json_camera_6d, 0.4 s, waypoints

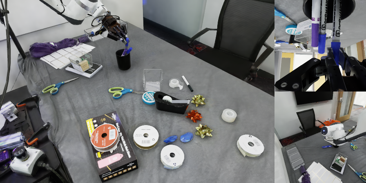R -61 -273 987, 67 74 0, 63 -57 53, 16. Camera 629, -6 -74 -67
{"arm": {"position": [-0.061, -0.273, 0.987], "rotation": [-0.388, 0.358, 0.849, 0.630, -0.570, 0.528], "gripper": 0.016}}

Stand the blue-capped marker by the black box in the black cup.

{"arm": {"position": [-0.058, -0.275, 0.985], "rotation": [-0.379, 0.361, 0.852, 0.632, -0.571, 0.524], "gripper": 0.000}}
